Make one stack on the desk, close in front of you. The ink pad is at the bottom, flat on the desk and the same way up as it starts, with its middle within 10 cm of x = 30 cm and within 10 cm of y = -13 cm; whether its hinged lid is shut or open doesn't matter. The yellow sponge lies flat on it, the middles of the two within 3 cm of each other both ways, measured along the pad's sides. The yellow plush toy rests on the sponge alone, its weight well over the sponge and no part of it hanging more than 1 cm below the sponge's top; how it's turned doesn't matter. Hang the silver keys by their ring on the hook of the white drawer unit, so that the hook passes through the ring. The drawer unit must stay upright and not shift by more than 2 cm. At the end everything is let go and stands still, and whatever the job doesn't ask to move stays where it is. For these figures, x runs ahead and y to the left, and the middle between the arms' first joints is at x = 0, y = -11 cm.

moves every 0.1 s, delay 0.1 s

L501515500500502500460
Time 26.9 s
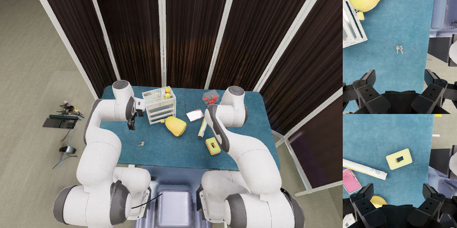C558 R569737376500600500497500400085e565651258 L445735381502600499499499400085e441650263

L502530500500503500460
L503530500500504500460
L504540498500505500465
L505545499500506501475
L506551499500507501484
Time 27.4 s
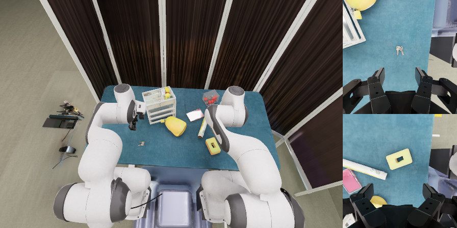C558 R569737376500600500497500400085e565651258 L445742381502600500497500400049e441649265

L505542498500506501493
L505543498499507501500
L505545499500507501500
L505549499500508501500
L504542498500507501500
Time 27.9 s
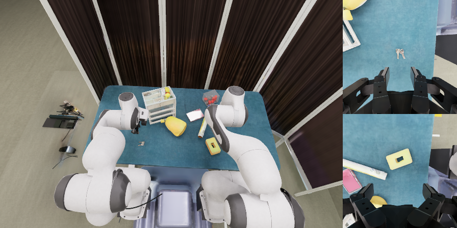C558 R569737376500600500497500400085e565651258 L447757381502600500491500400038e441647272

L504544497499507501500
L504545498500507501500
L504550499500508501500
L504542498500507501500
L504544498499507501500
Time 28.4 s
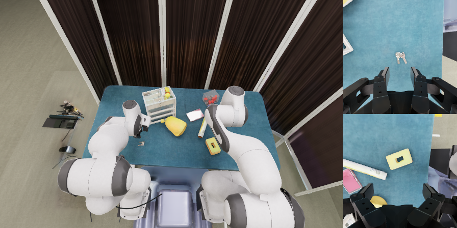C558 R569737376500600500497500400085e565651258 L448772381502600500485501401038e441644283

L504544499499507501500
L504544499499507501500
L504542498499506501500
L503532498499505501500
L502527498499505501500
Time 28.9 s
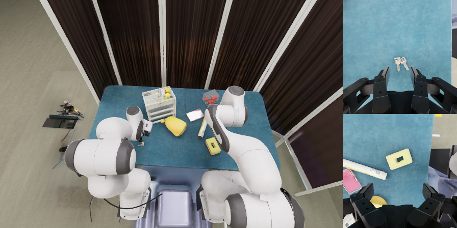C558 R569737376500600500497500400085e565651258 L449786381501600500480500402038e442642298

L502522499500505501500
L502519499500505501500
L502518499500504501500
L502516499500504501500
L503516499500504500500
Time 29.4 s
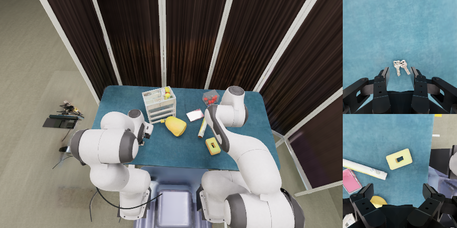C558 R569737376500600500497500400085e565651258 L449793381500600500477500403038e443643307

L503515499500504500500
L503515499500503500500
L502512499
L502509499
L502506499
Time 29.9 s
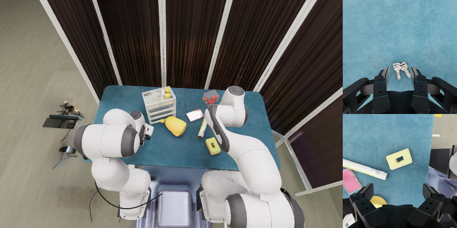C558 R569737376500600500497500400085e565651258 L449796381500600500476500403038e443644312

L502505500
L502504500
L502503500
L501503499
hold
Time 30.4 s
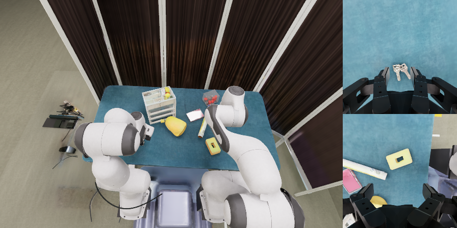C558 R569737376500600500497500400085e565651258 L450797381500600500474500403038e444644314

hold
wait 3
L500504501
L501509501
L501513501500501500500
L501515500
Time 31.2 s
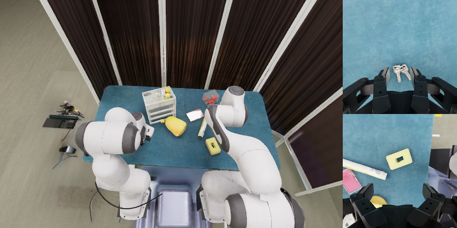C558 R569737376500600500497500400085e565651258 L450799381500600501474501403038e444644315

L501514500
L500512500
L500511501
L500510502
L501509502
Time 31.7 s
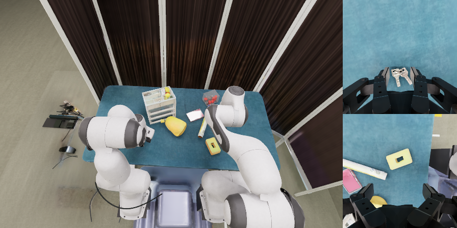C558 R569737376500600500497500400085e565651258 L450803380500600500473500404038e444646321

L501508502
L501506502
L501504502
L501502502
hold
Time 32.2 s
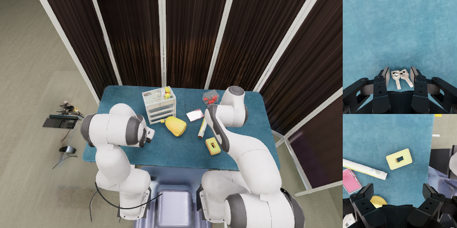C558 R569737376500600500497500400085e565651258 L450805380500600500473500404038e445647324

hold
hold
hold
hold
hold
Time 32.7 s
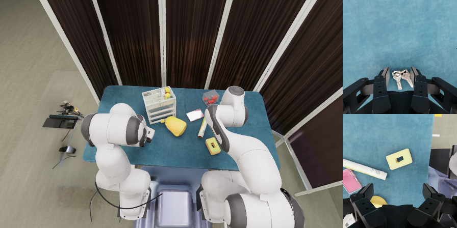C558 R569737376500600500497500400085e565651258 L450805381500600500473500404038e445647325

L500500499500500500462
L500500499500500500462
L500500499500500500465
L500500499500500500475
L500500499500500500482
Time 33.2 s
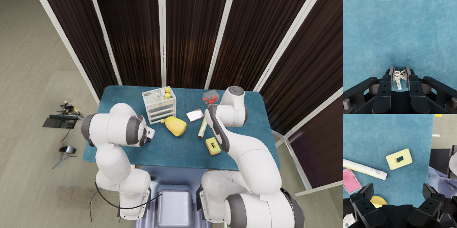C558 R569737376500600500497500400085e565651258 L450806381500600500473500404018e445647324

L500500499500500500482
L500500499500500500482
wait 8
L500489499
L500477499
L505461504500506502490
L510448508500512503490
L519441516501519504490
L524439522502523505490
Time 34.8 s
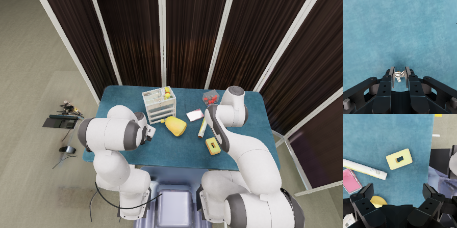C558 R569737376500600500497500400085e565651258 L452799382499600500467500406018e444645317

L528442526503526506490
L528446528503527507490
L527449529503527507490
L526452531502526507490
L525453532502526507490
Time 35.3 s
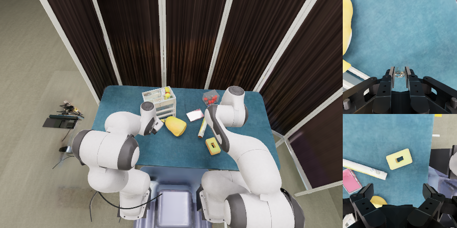C558 R569737376500600500497500400085e565651258 L465780392496600506438502421018e444643303

L525454534503526507490
L525455536503527507490
L524456536504527507490
L522458539504526507490
L521460542504526507490
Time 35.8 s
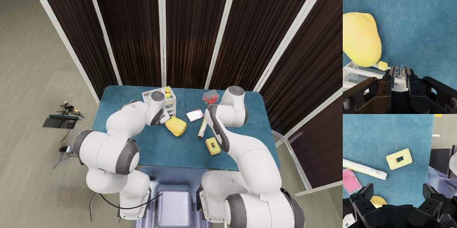C558 R569737376500600500497500400085e565651258 L478765404495599515415504447018e445643302

L511472538502520506490
L503484532501513506490
L495493525499508505490
L492498520499505505490
L490497516499504504490
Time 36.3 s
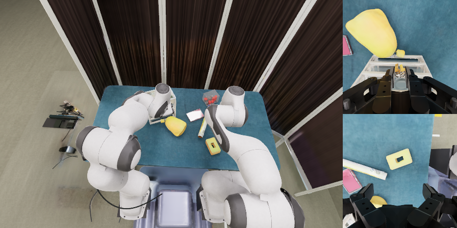C558 R569737376500600500497500400085e565651258 L485757415496598520406503467018e446643305

L488497515499502504490
L487496515500501504490
L486496516500500503490
L486496516500500503490
L487496513500500503490
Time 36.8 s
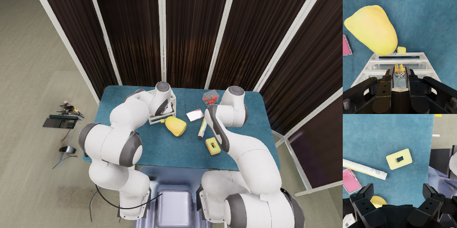C558 R569737376500600500497500400085e565651258 L485758418496598520405503470018e447643308

L488496511500499503490
L489496509500499503490
L489495508500499503490
L489495507500499503490
L489495507500499503490
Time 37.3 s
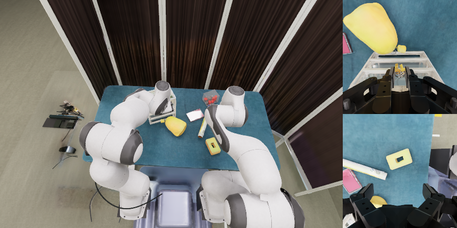C558 R569737376500600500497500400085e565651258 L484758419496598520405503470018e447643310

L489496506500499503490
L492497503
L496499501
hold
hold
